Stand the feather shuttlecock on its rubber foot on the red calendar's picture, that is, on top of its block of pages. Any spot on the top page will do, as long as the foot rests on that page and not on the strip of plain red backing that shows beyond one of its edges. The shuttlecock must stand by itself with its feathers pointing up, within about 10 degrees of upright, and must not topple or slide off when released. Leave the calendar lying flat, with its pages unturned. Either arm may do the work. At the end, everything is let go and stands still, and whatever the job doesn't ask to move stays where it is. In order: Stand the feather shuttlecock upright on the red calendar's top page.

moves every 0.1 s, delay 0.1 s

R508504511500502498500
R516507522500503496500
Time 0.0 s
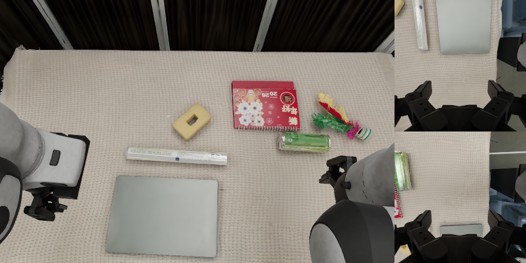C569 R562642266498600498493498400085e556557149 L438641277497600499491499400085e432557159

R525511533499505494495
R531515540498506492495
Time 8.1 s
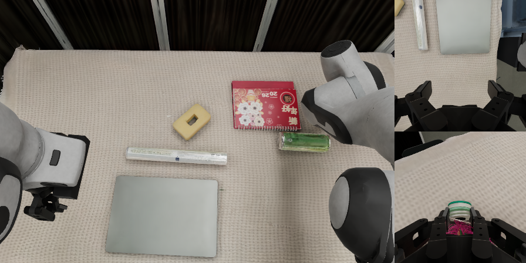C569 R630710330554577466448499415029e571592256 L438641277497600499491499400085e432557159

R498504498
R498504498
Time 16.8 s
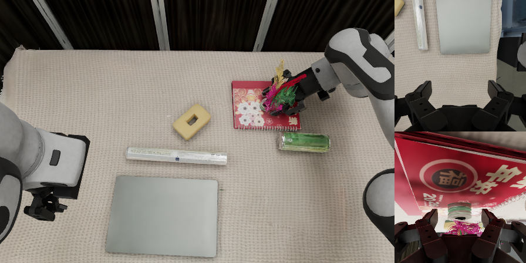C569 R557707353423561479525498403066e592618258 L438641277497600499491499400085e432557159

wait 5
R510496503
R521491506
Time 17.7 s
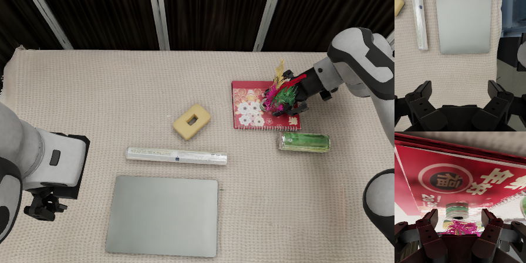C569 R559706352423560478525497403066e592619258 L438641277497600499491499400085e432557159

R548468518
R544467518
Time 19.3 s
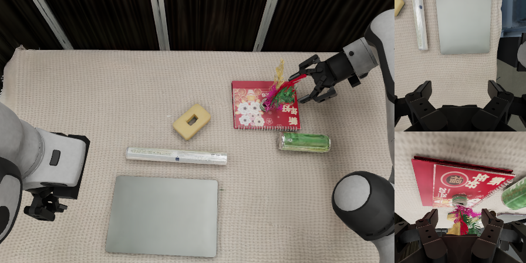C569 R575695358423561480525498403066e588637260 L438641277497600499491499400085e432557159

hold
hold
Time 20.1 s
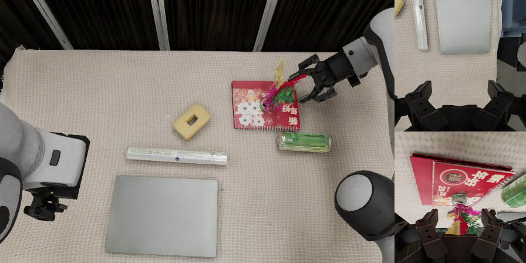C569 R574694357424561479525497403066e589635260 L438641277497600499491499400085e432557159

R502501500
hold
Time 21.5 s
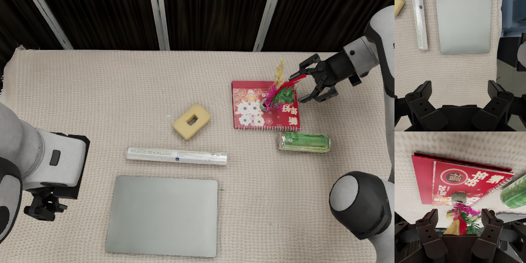C569 R575694357424561479526499403066e588635261 L438641277497600499491499400085e432557159

R498501501
R497500501e501497500
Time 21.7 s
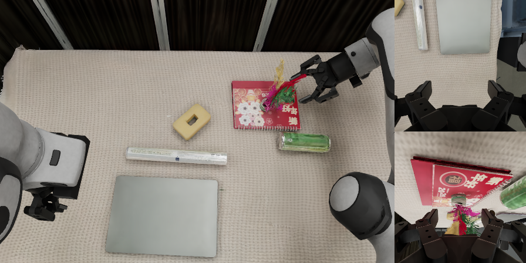C569 R576695357423561480525498403066e588637260 L438641277497600499491499400085e432557159

R497498501e502495500
R498498501
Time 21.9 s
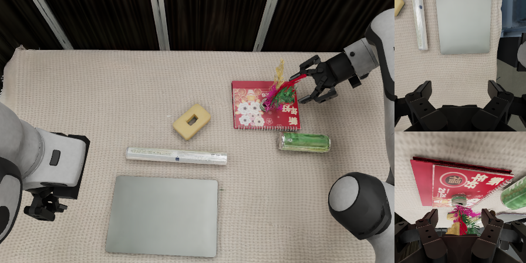C569 R575695357423561479525498403066e588637260 L438641277497600499491499400085e432557159

hold
hold
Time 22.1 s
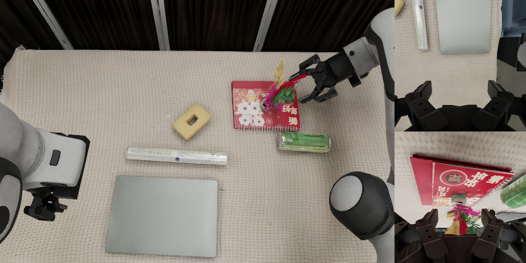C569 R575694357423561479525498403066e588637260 L438641277497600499491499400085e432557159

R500502501
R499502501
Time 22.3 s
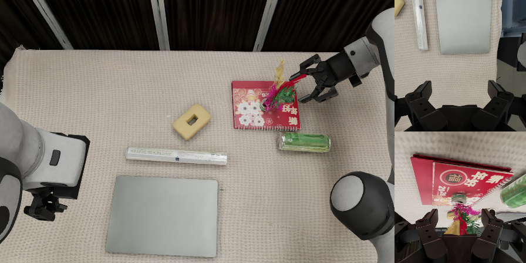C569 R575694357423561479525498403066e588637260 L438641277497600499491499400085e432557159

R499502501
R499502501
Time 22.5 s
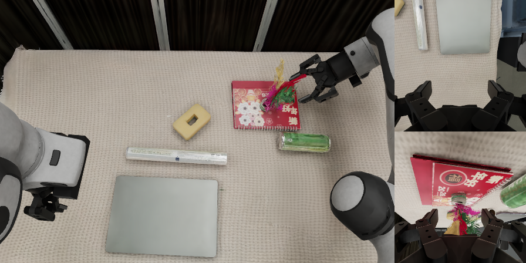C569 R575694357423561479525498403066e588637260 L438641277497600499491499400085e432557159

Re503495499
Re503495499
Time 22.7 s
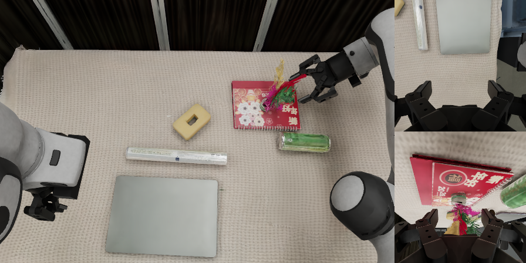C569 R575694357423561479525498403066e588637260 L438641277497600499491499400085e432557159

Re503495499
Re503494499
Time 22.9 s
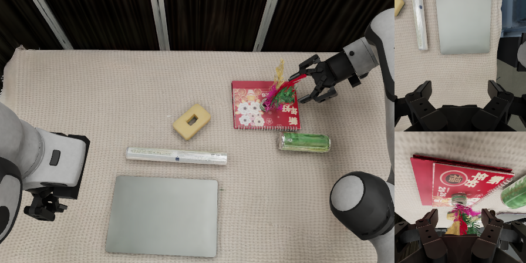C569 R575695357423561479525498403066e588637260 L438641277497600499491499400085e432557159

Re503494499
Re503494499
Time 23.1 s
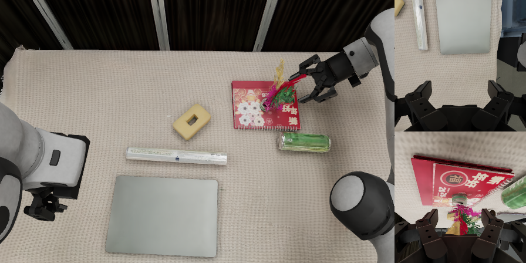C569 R575695357423561479525498403066e588637260 L438641277497600499491499400085e432557159

Re503494499
Re503494499
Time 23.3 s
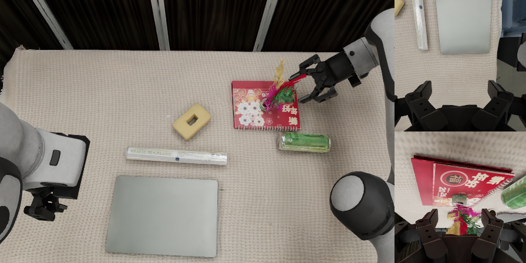C569 R575695357423561479525498403066e588637260 L438641277497600499491499400085e432557159

Re503494499
Re503494499
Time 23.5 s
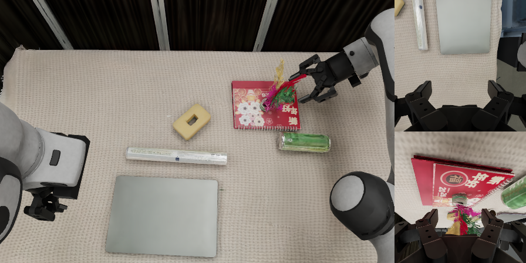C569 R575695357423561479525498403066e588637260 L438641277497600499491499400085e432557159

Re503494499
Re503494499
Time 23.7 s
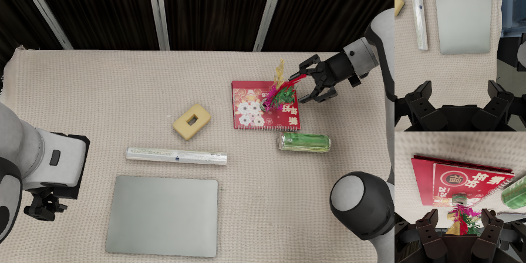C569 R575695357423561479525498403066e588637260 L438641277497600499491499400085e432557159

Re503494499
Re503494499
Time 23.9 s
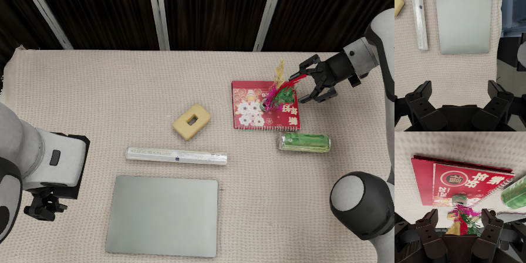C569 R575695357423561479525498403066e588637260 L438641277497600499491499400085e432557159

Re503494499
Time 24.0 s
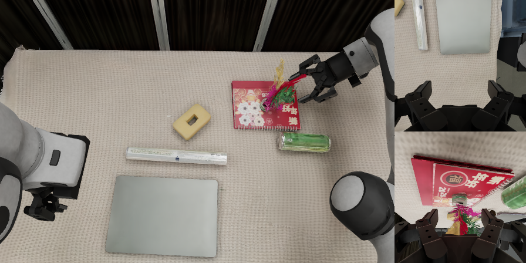C569 R575695357423561479525498403066e588637260 L438641277497600499491499400085e432557159

done
